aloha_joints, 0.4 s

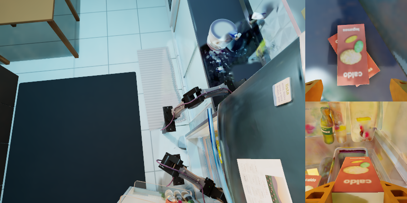R joints -37 60 36 6 -25 -10, 319 -347 133, 94 -19 -28, -18 -98 3, 41. L joints 12 108 98 -47 23 31, 481 221 102, 58 -28 -77, -44 -90 0, 70. Camera -166 -89 1248, 4 31 -95, 99 -11 0
[0.203, 1.884, 1.717, -0.817, 0.399, 0.534, 0.75, -0.651, 1.044, 0.627, 0.102, -0.438, -0.170, 0.44]

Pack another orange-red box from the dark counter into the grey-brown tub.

[0.189, 1.940, 1.787, -0.830, 0.368, 0.482, 0.76, -0.607, 1.172, 0.625, 0.258, -0.422, -0.210, 0.34]
